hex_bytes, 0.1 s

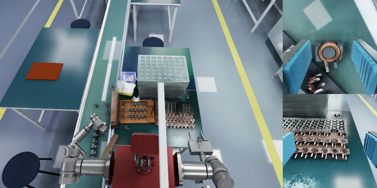R 412 1166 383, 1 34 94, 100 -1 -1, 74. L -306 1310 443, 1 100 0, 81 -1 -58, 44. Camera 1342, 1 85 53, 100 -1 0

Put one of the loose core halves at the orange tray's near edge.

8008008008008008000008018098298008008006D9
